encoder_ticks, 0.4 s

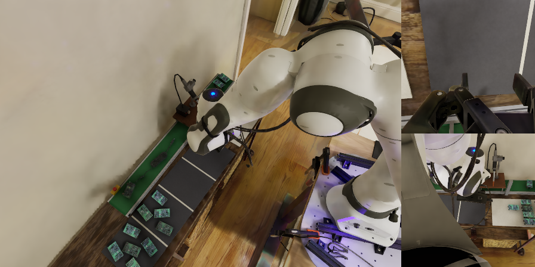R joints 15 42 -10 -121 38 165 -22, 552 18 80, 5 6 -100, 10 99 6, 59. Camera 311 430 993, 27 -43 -86, -85 -53 0
2220,2527,1936,675,2476,3920,1794,59

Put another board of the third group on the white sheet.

2302,2543,1913,715,2470,3892,1904,59
